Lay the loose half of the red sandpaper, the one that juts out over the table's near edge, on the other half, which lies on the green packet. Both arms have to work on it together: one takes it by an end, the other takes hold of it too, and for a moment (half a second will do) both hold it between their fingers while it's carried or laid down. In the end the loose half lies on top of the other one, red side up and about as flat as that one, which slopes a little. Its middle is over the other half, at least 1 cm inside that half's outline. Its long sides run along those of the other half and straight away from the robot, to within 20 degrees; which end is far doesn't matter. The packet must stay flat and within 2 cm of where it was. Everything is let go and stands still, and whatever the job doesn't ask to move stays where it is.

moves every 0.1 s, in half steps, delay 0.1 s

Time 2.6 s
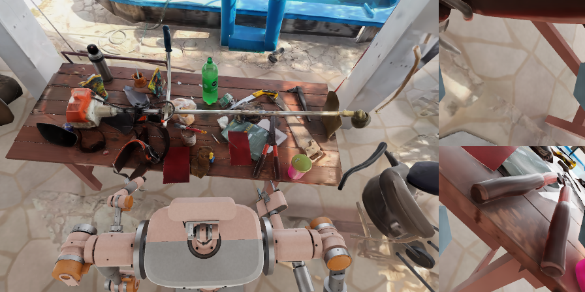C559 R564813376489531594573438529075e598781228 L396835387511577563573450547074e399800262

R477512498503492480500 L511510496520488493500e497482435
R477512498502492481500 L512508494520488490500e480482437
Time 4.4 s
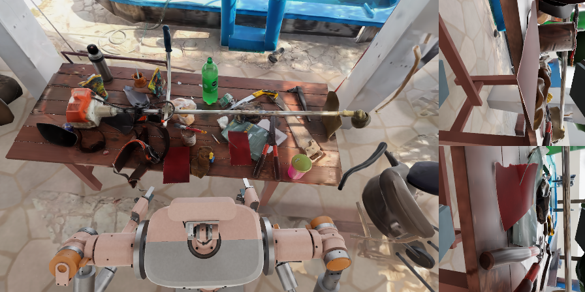C559 R534807376482533593507406534071e587787234 L418825372534520592518403514070e375783227

R452466507503490480500 L539460472502516474500e436482509
R474480505503494490500 L522474487502510487500e468492506
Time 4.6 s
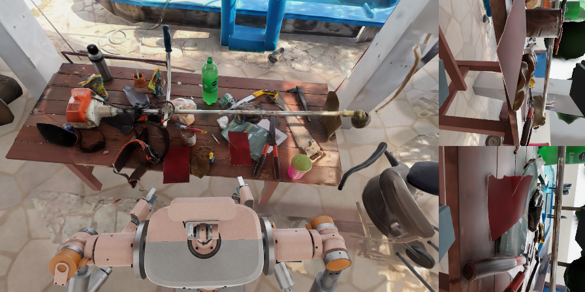C559 R529803377482533593497406533071e584788237 L422821368541515590507401513070e367780228

R495494504 L506488499
R503502500 L499492504
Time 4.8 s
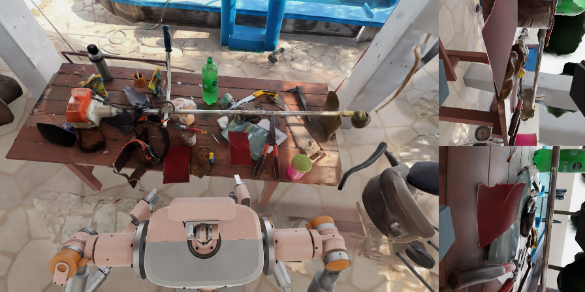C559 R526801378481532593495405532071e583789239 L424819367544513589504401513070e364780228

R503504500 L499492504
R503504500 L499492504
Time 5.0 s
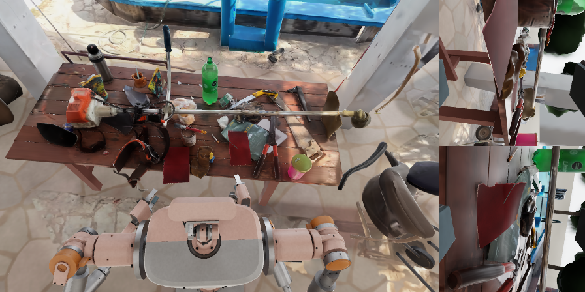C559 R526801378481532593495405531071e583789239 L424819367545513588504401513070e364780229

R504502501 L499494504
L500496503
L500496503
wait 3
L504508508503498500493
L507514518504498498493
L508518519504498498500
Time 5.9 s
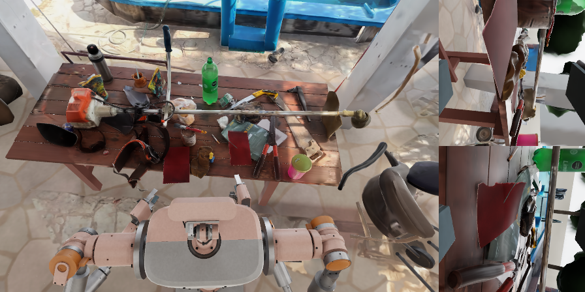C559 R526801378481532593494405531071e584789239 L424820368544512589505401511064e364780229

L506512512
L506512515503498500486
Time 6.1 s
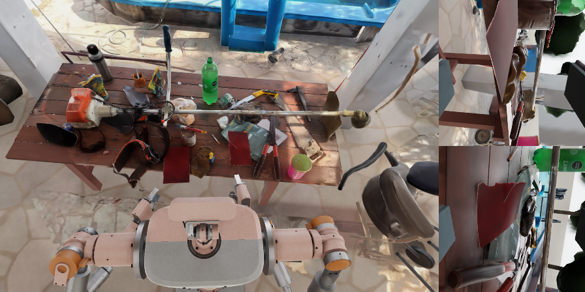C559 R526801378481532593494405531071e584789239 L425822369544511589504401510063e365782231

L507514520506498499487
L510516523
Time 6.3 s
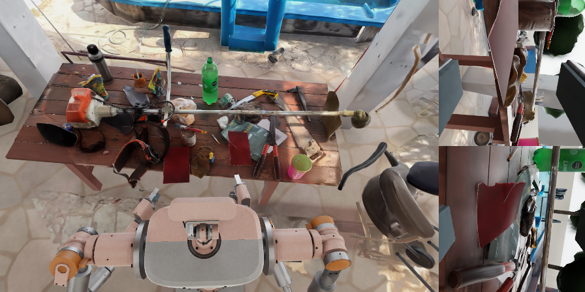C559 R526801378481532593494405531071e584789239 L426823371543509590504400508053e367784233

L510516523506498499500
L507510518
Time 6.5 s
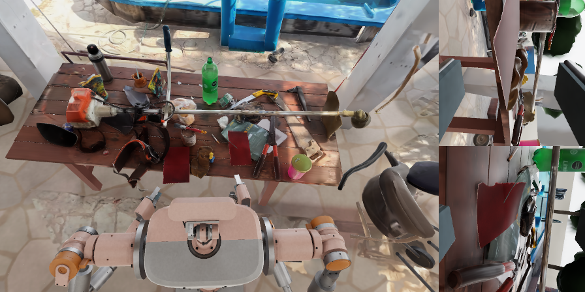C559 R526801378481532593494405531071e584789239 L427825373543508590504400507051e368786235

L507510518504498498482
L510510523507498498482
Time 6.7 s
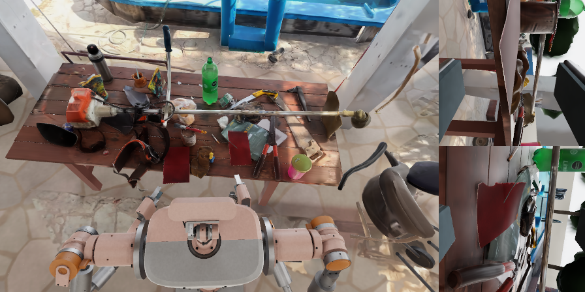C559 R526801378481532593494405531071e584789239 L427826375542506591504400505045e369787237

L511510526508498499495
L511510526507498498500
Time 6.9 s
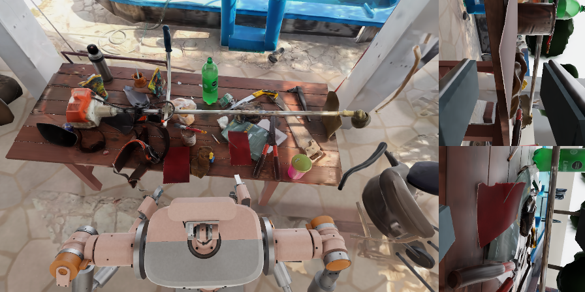C559 R526801378481532593494405531071e584789239 L428827378541503591503400502035e371789240

L508508519506498499500
L510506520506498499486
